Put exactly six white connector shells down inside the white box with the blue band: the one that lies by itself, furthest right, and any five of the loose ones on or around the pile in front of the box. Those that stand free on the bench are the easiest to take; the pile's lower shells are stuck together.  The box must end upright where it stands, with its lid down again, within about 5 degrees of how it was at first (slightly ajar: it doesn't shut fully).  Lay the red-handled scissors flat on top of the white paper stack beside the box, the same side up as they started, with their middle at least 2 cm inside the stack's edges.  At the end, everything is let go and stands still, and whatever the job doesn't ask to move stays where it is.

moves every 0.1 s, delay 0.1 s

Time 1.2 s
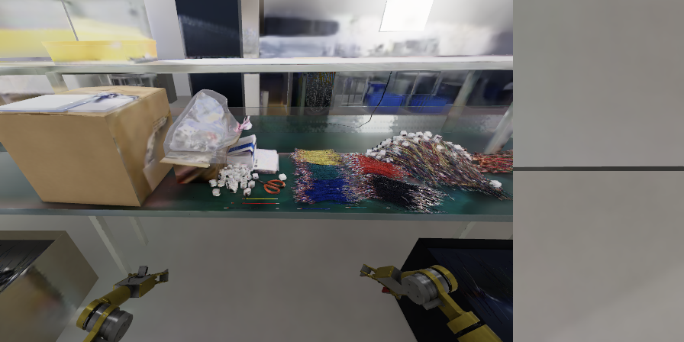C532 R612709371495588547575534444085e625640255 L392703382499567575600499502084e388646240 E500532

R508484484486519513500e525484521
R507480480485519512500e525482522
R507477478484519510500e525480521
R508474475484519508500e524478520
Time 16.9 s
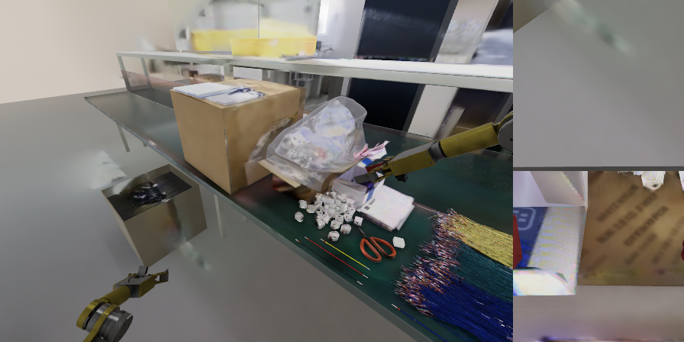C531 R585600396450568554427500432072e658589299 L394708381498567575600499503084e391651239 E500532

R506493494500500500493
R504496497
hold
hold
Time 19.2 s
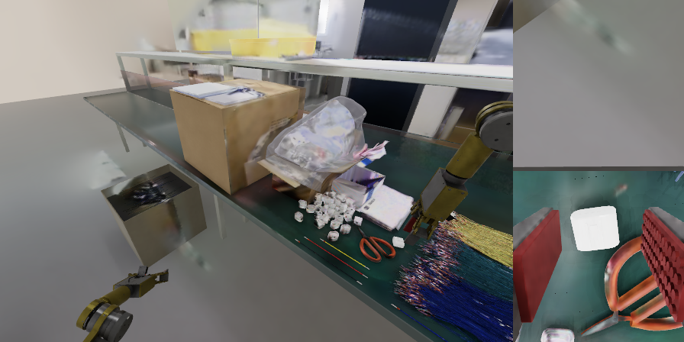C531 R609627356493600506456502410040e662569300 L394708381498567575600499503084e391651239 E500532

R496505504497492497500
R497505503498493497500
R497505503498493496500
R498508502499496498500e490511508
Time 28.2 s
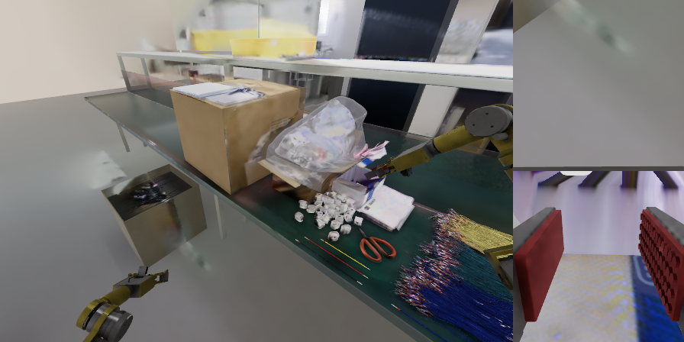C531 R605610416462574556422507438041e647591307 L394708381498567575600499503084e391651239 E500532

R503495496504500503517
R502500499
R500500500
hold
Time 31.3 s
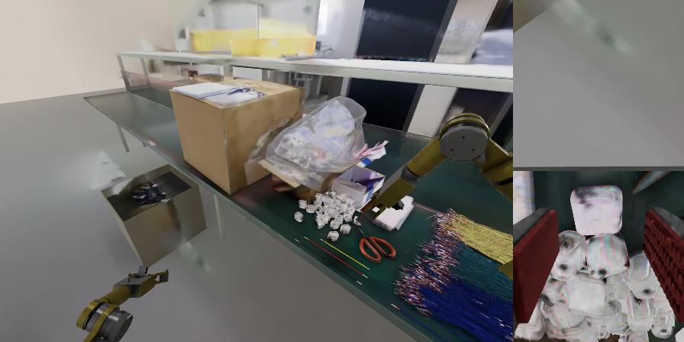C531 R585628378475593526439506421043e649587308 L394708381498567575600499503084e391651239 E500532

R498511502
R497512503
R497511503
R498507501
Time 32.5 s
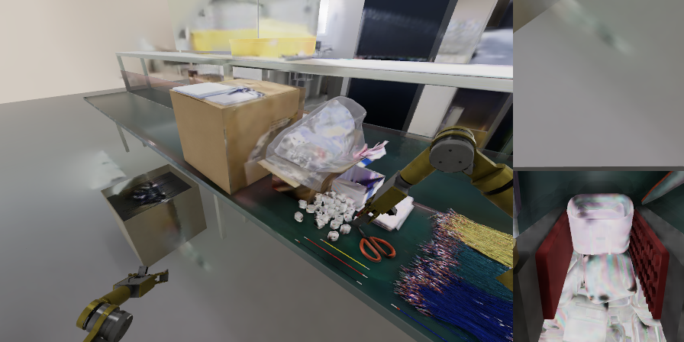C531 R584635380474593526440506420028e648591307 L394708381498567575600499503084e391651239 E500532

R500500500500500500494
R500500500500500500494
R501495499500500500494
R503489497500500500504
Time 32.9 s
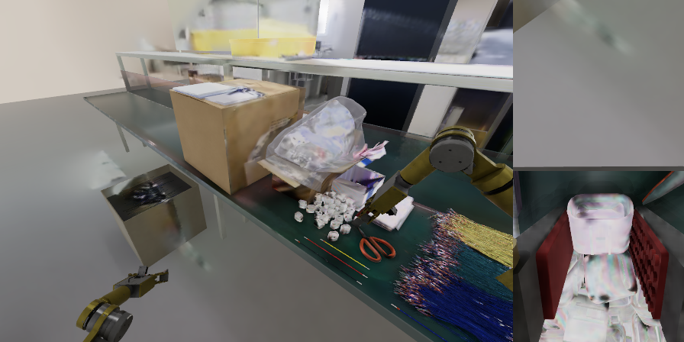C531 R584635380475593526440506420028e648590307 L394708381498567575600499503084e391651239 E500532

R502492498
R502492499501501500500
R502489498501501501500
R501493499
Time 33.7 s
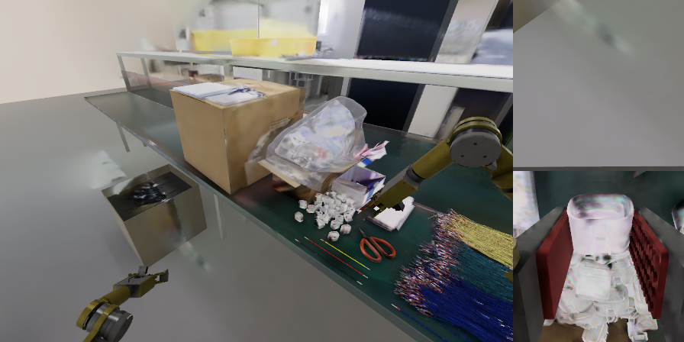C531 R585626379472591531434505425028e651589305 L394708381498567575600499503084e391651239 E500532

hold
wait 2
R504489507500501501500e501491502
R513461522502504504500e505469505
R519438530503505507500e508454504
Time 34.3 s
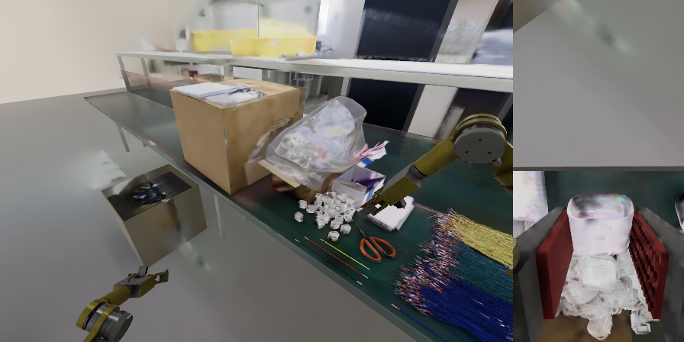C531 R586622381470590532433504426028e652586305 L394708381498567575600499503084e391651239 E500532

R517446523503504506500e506461501
R508475510502502502500e503483500
R502495502
hold
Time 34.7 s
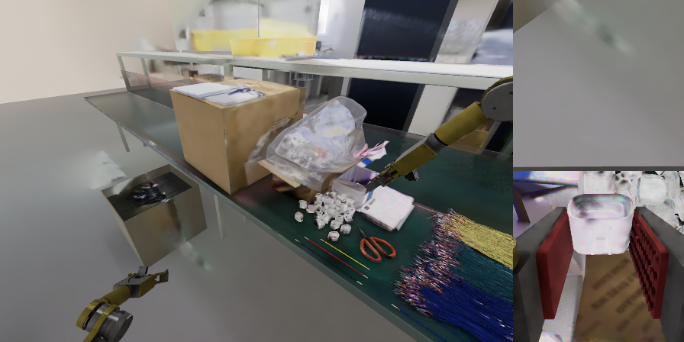C531 R591605389466587536430503429028e654574306 L394708381498567575600499503084e391651239 E500532

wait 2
R504501517503502503500e500507499
R519506554511506508500e500523497
R539513575516509509500e500534494
R539517556512508505500e499528494
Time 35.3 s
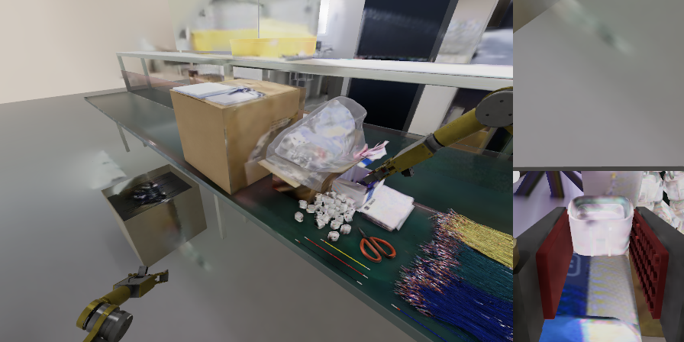C531 R597606405462579548426506433028e654579305 L394708381498567575600499503084e391651239 E500532

R518510521504504502500e499512497
R503504503
hold
hold
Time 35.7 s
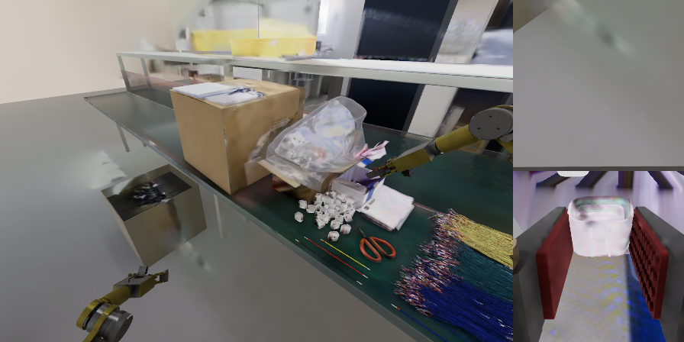C531 R605610415463574555422507438028e654585304 L394708381498567575600499503084e391651239 E500532

hold
R498505501498499500507
R496509502495498499500
R494510502495498499500
R493510503495498499500
R494511503495498499500
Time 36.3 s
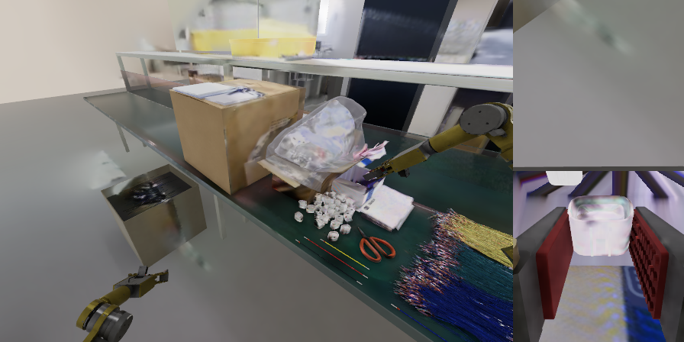C531 R603614416462578550424504436028e650582307 L394708381498567575600499503084e391651239 E500532

R494510503496498499500
R494510502495498499500
R494510502495498499500
R494510502495498499500
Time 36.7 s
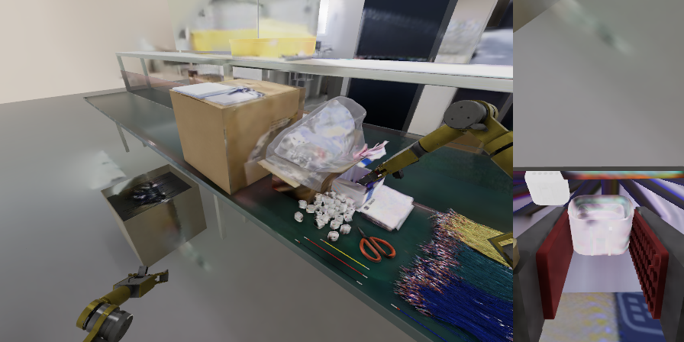C531 R601619417462582543426501433028e645578312 L394708381498567575600499503084e391651239 E500532

R494510502495498499500
R493510503495498499500
R493510503495498499500
R494508502496499500500
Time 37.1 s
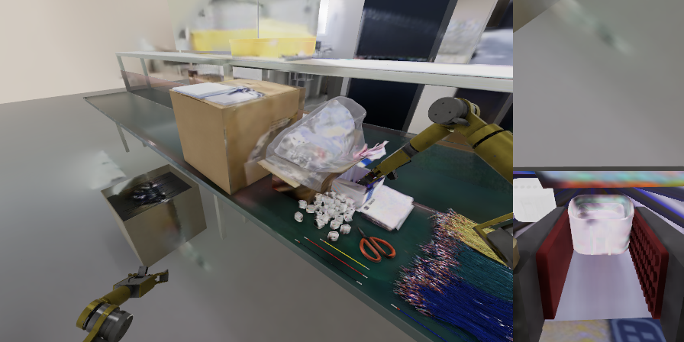C531 R598624417463586535428497431028e638573316 L394708381498567575600499503084e391651239 E500532

R495507502497499500500
R497504501498499499514
R498500500499500500511
R500500500500500500508
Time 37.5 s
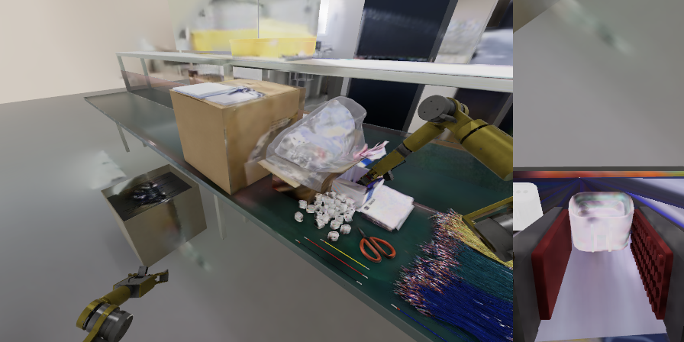C531 R597626418463588530429494430037e633570318 L394708381498567575600499503084e391651239 E500532

hold
hold
hold
R502495499503501501500
R505490498505502501500
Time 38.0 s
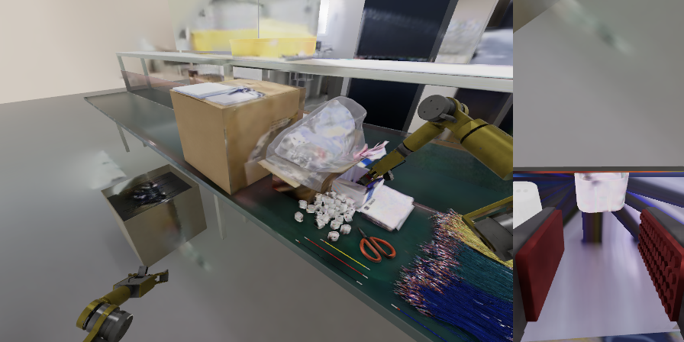C531 R597625418463587531428494430038e634570318 L394708381498567575600499504084e391651239 E500532

R508490497505502501500
R507490497505502501500
R507490497505502501500
R507489497506502501500
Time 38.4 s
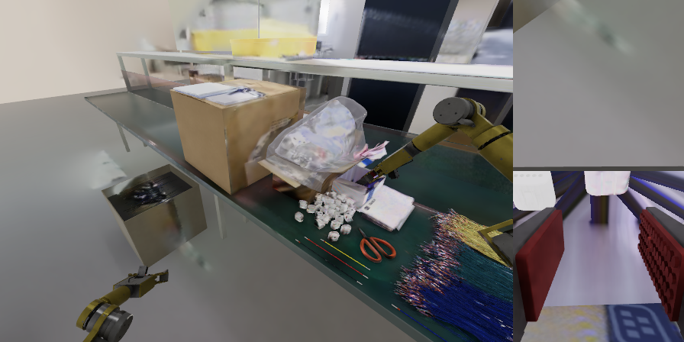C531 R599620417462584539427499432038e642576314 L394708381498567575600499503084e391651239 E500532

R507489497506502501500
R506489497505502500500
R507490498505502501500
R506489498505502501500
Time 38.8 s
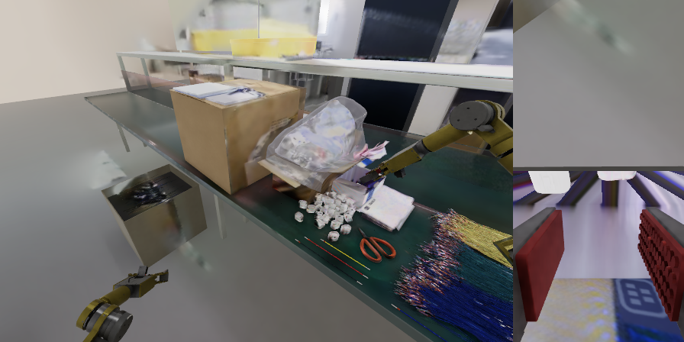C531 R602614416462579548424504435038e649581308 L394708381498567575600499503084e391651239 E500532

R507490497505502501524
R506489497506502501524
R506490495507502503517
R506490494507500505500
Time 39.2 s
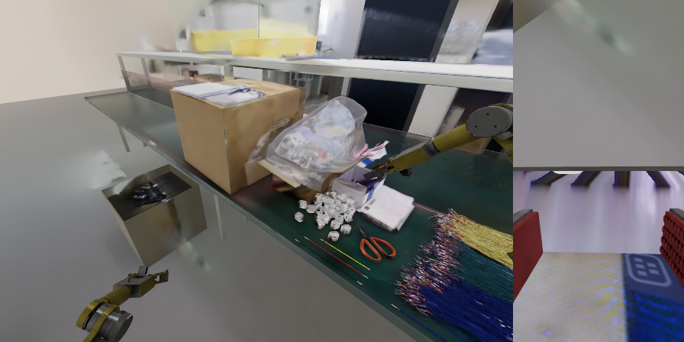C531 R604609415462574556422507437060e654584304 L394708381498567575600499503084e391651239 E500532

R505496497503500503500
R502501499
hold
hold
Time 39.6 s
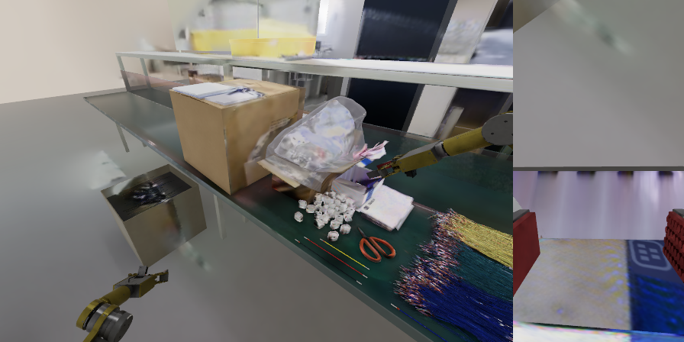C531 R605607414459570559422507438061e657588301 L394708381498567575600499503084e391651239 E500532

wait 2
R489502494498498499500e497499503
R459509476493493498500e490496511
R428515453488488494500e482492519
R415520433485484489500e474488525
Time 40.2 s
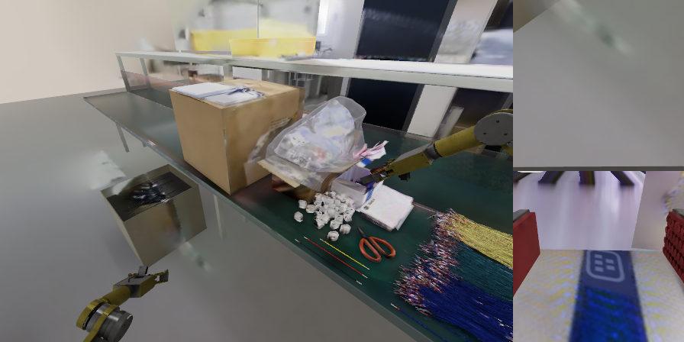C531 R594611406458575550426504433061e654586304 L394708381498567575600499503084e391651239 E500532

R421521419484483485500e468484527
R440520415487484480500e467482526
R463516424491486479500e468482522
R480510443495490482500e474485516
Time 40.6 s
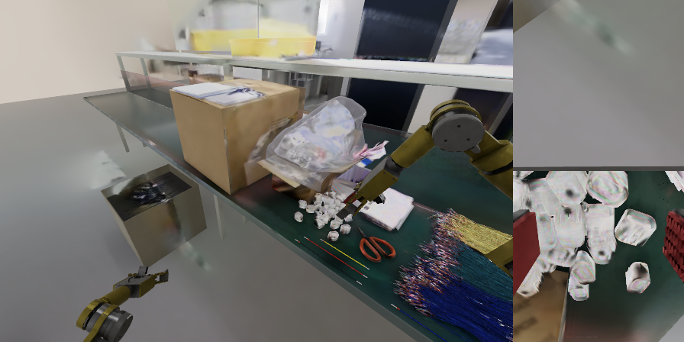C531 R565620371471593523444504417061e642580314 L394708381498567575600499503084e391651238 E500532

R492505467498494489500e483490509
R497501488500497496500e494497503
R499500498
hold
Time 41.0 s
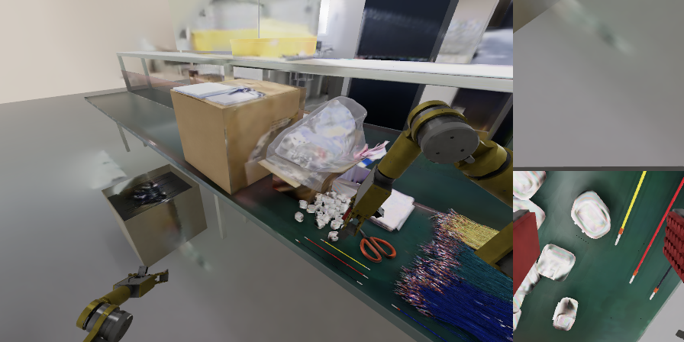C531 R562621359483597519452508413061e635577318 L394708381498567575600499503084e391651239 E500532

hold
hold
R500504502500493501494
R499507504500486502494
R500509505500484502488
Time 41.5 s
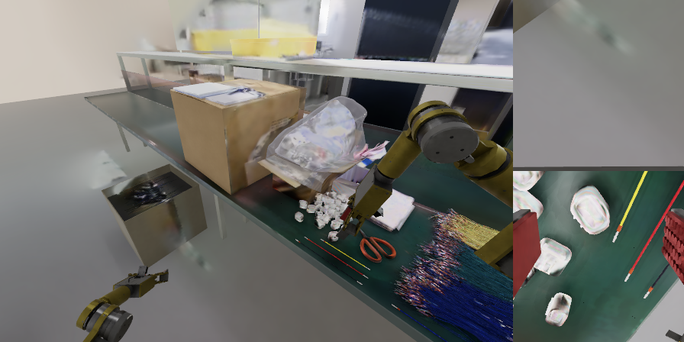C531 R561622359481596518460509409057e635577317 L394708381498567575600499503084e391651239 E500532

R500509505500484501488
R500509505500485501488
R500509505500485502495
R500509504500485502500
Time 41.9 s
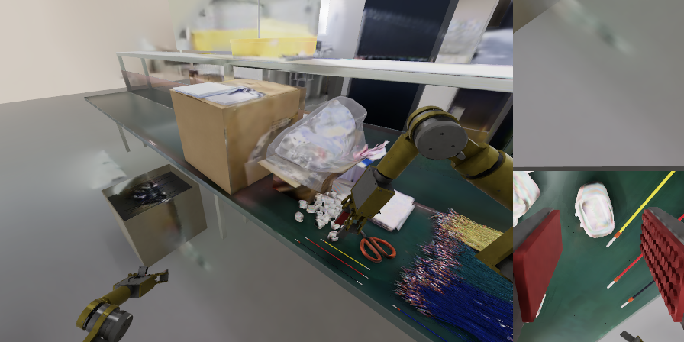C531 R561626362474596512484508402040e637580316 L394708381498567575600499503084e391651239 E500532

R499509504500484501500
R498510503500489501500
R497511503500496501500
R497512502
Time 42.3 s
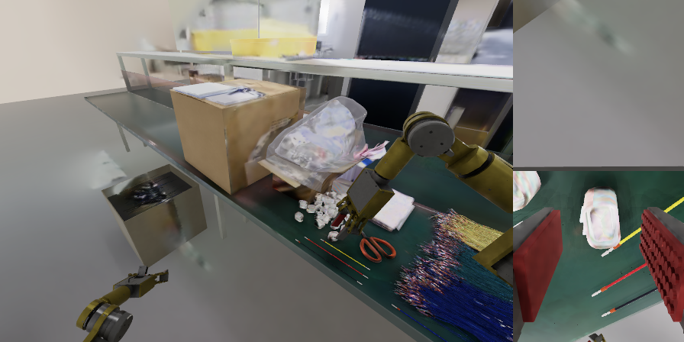C531 R560630363471595507502508400039e637582316 L394708381498567575600499503084e391651239 E500532

R497512501
R497510500
R498507500
R499504500500499500494
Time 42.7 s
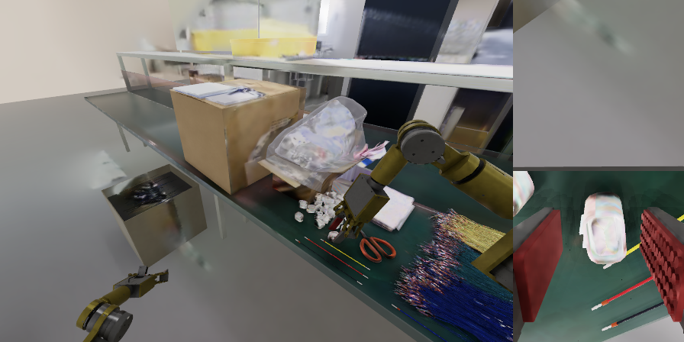C531 R559634364470595507503508400039e637584315 L394708381498567575600499503084e391651239 E500532

R500501500500499500494
R500500500500500500488
R500500500500500500488
R500500500500500500488
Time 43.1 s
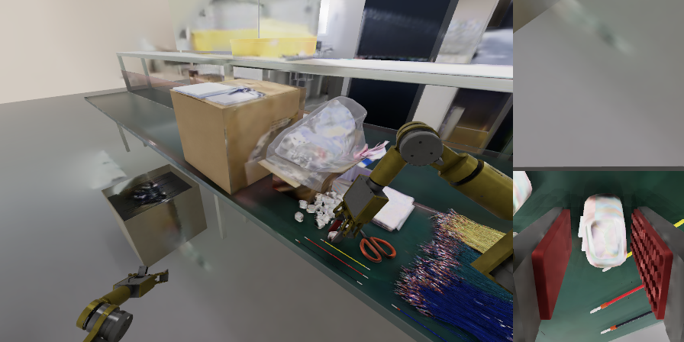C531 R559635364470595507504508400026e637585315 L394708381498567575600499503084e391651239 E500532

R500500500500500500489
R500501500500500500490
R499501500500500500491
R500500500500500500494
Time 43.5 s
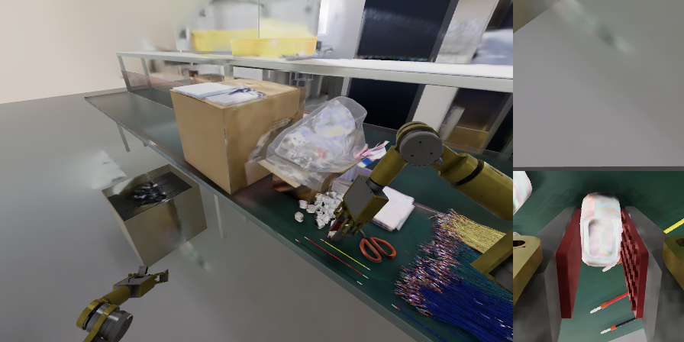C531 R559635364470595507504508400018e637585315 L394708381498567575600499503084e391651239 E500532

R500500500500500500504
R502495500
R504489499
R502492500
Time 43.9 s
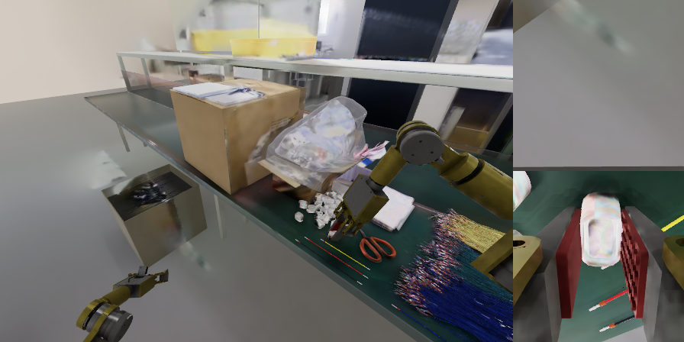C531 R559633363470595506504508400018e637584315 L394708381498567575600499503084e391651239 E500532

R501492500500502500500
R502488499500503501500
R502492500
R501492501500506502500
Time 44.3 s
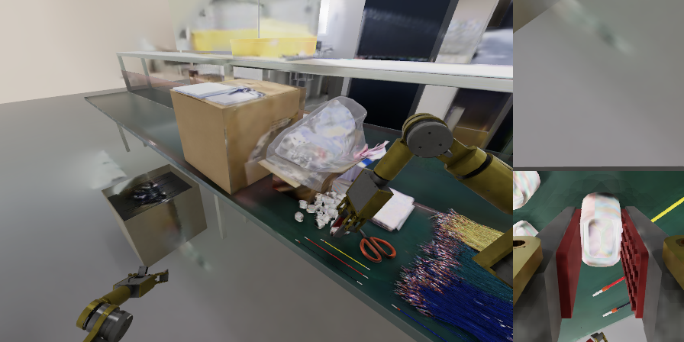C531 R560629363470595507501508400018e638582315 L394708381498567575600499503084e391651239 E500532

R500488500499513504500
R500493500500508503500
R501493500500507502500
R501488500499512504500
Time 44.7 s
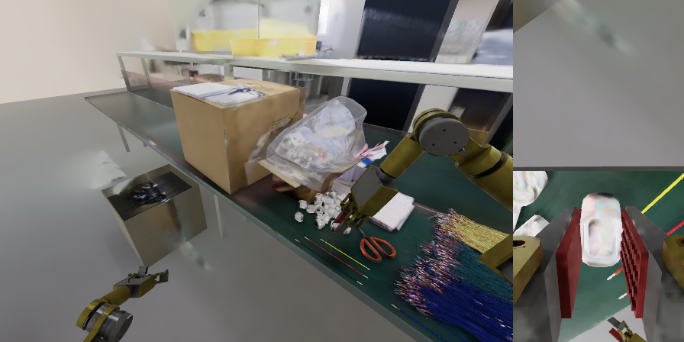C531 R560625363467594511487507401018e640582314 L394708381498567575600499503084e391651239 E500532

R500492501500508503500
hold
hold
hold
